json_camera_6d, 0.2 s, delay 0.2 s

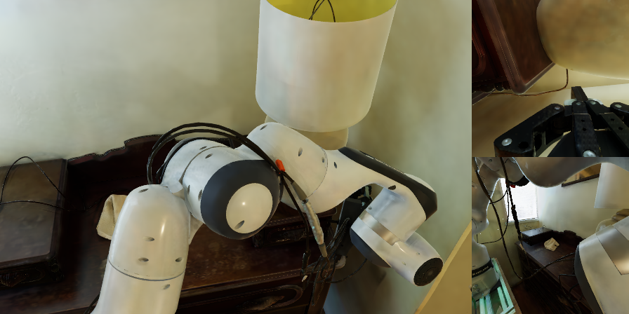R 291 102 1111, -21 -34 91, 17 -94 -31, 0. Camera 1018, 0 -73 -68
{"arm": {"position": [0.291, 0.102, 1.111], "rotation": [-0.963, -0.086, -0.257, 0.166, -0.936, -0.312], "gripper": 0.000}}

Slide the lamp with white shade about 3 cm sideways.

{"arm": {"position": [0.319, 0.054, 1.180], "rotation": [-0.923, -0.100, -0.371, 0.241, -0.903, -0.356], "gripper": 0.000}}
